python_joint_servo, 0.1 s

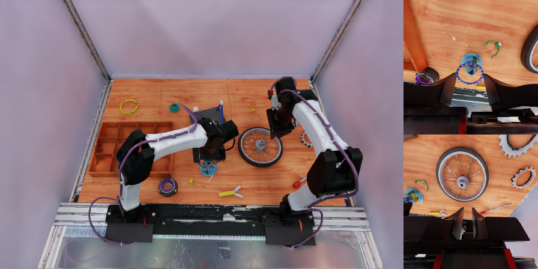R joints 8 89 79 -67 0 0, 285 -263 154, 22 4 -97, 15 -99 -1, 22. L joints -58 110 87 -63 -17 -66, 207 6 82, 28 9 -96, 15 -99 -4, 73. Camera -181 8 936, 51 3 -86, 2 -100 -2
right.servo_j([0.144, 1.548, 1.386, -1.170, -0.002, -0.004])
right.gripper.move(0.022)
left.servo_j([-1.012, 1.916, 1.522, -1.091, -0.295, -1.144])
left.gripper.move(0.073)

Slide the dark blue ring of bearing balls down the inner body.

right.gripper.move(0.023)
left.servo_j([-1.017, 1.917, 1.492, -1.032, -0.326, -1.147])
left.gripper.move(0.032)
